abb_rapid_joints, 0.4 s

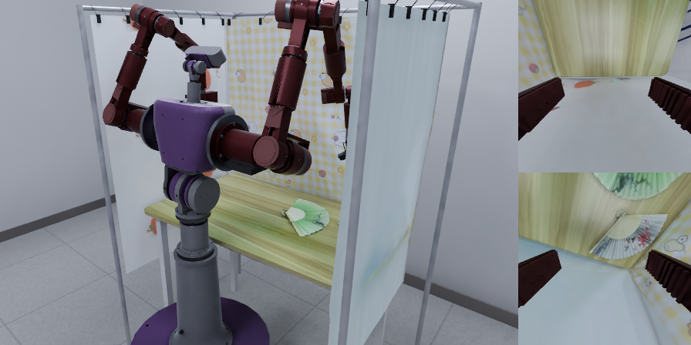R joints 72 91 -74 -109 -18 -42 90, 413 -392 258, 14 -8 -99, 88 46 9, 92. L joints 106 -106 -71 -98 157 67 111, 378 372 322, 0 -1 -100, -100 -2 0, 92. Camera -810 -966 741, 72 60 -34, 64 -77 0
T_ROB_R: MoveAbsJ [72.4,91.0,-74.0,-109.3,-17.8,-42.4,90.5], vmax, fine, tool0;
T_ROB_R: g_MoveTo 92.0;
T_ROB_L: MoveAbsJ [106.0,-105.6,-71.0,-97.9,156.5,67.3,111.3], vmax, fine, tool0;
T_ROB_L: g_MoveTo 92.0;

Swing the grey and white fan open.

T_ROB_R: MoveAbsJ [66.5,90.4,-73.2,-106.7,-22.5,-43.8,67.6], vmax, fine, tool0;
